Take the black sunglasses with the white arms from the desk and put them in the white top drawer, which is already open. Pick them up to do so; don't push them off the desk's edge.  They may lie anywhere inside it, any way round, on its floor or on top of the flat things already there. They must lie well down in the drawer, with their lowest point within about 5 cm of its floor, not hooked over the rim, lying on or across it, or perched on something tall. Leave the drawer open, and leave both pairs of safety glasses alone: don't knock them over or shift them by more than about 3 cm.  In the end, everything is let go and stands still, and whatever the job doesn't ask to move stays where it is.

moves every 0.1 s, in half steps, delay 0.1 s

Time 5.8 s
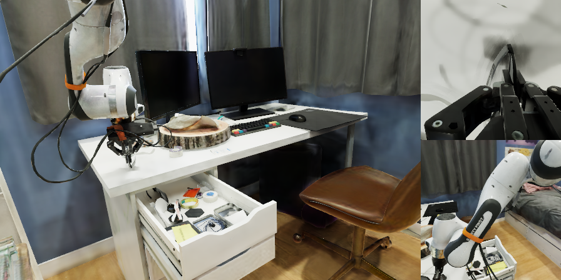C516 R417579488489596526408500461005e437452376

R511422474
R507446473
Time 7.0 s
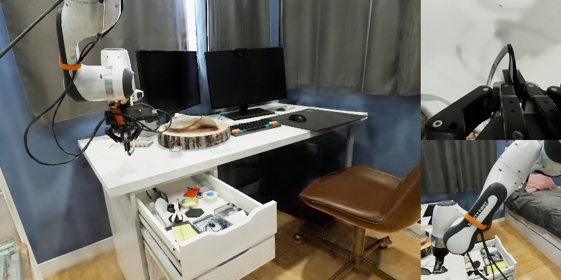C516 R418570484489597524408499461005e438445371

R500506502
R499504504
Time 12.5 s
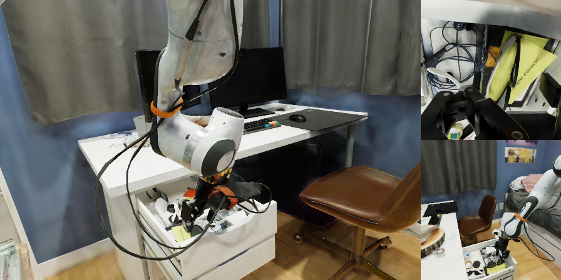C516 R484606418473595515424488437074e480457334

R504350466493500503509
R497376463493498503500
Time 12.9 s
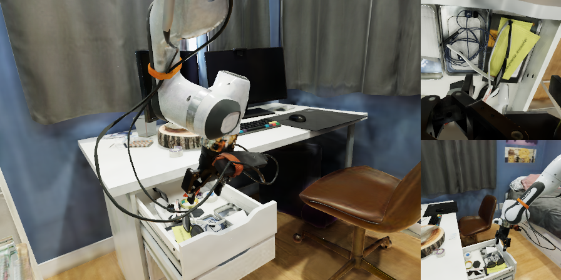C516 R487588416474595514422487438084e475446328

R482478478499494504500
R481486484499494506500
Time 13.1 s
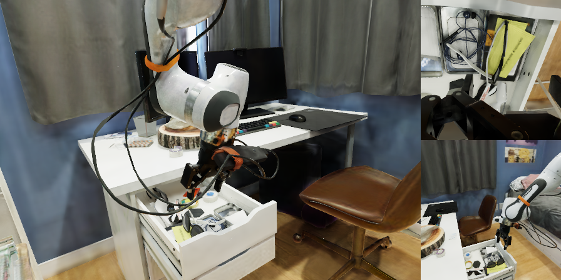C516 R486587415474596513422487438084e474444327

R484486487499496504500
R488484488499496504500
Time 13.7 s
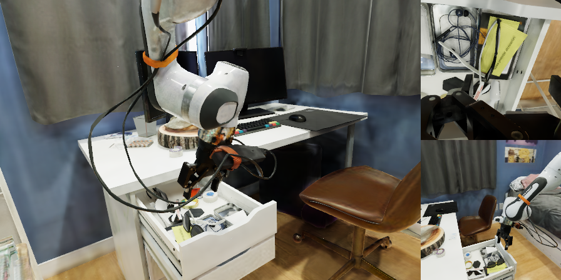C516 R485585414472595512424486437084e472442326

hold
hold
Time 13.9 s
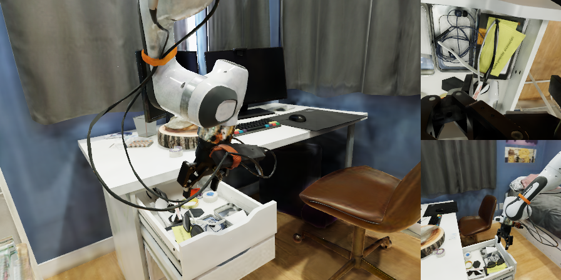C516 R484584413472595512424486437084e472441326

hold
R502502502
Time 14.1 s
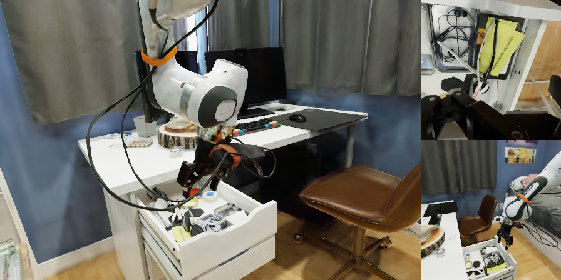C516 R484584413472595512424486437084e472441326

R502502502
R502502502
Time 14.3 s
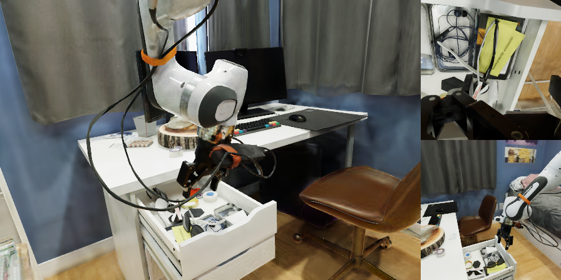C516 R484584413472595512424486437084e472441326

R502502502
R502502502
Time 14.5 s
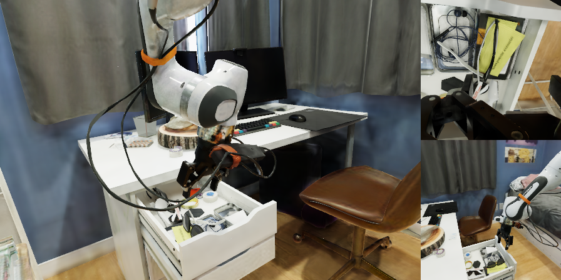C516 R484584413472595512424486437084e472441326

R502502502
R502502502
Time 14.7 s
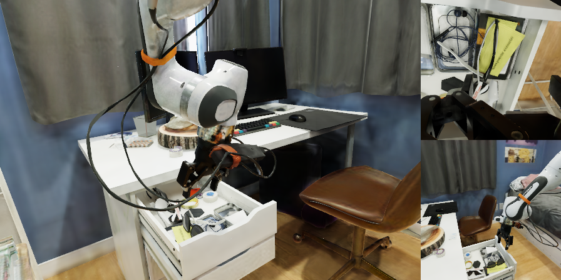C516 R484584413472595512424486437084e472441326

R502502502
R502502502
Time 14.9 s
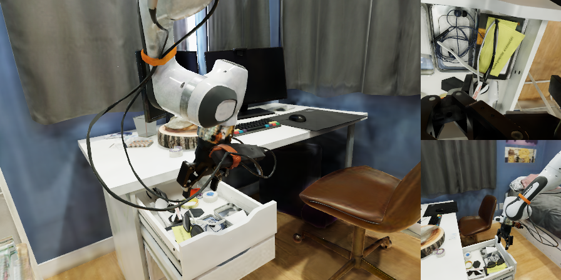C516 R484584413472595512424486437084e472441326

R502502502
R502502502
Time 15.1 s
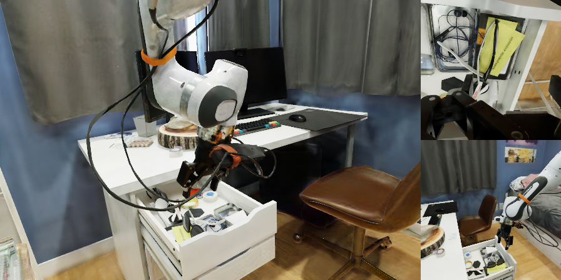C516 R484584413472595512424486437084e472441326

R502502502
R502502502
R502502502
R502502502
R502502502
done
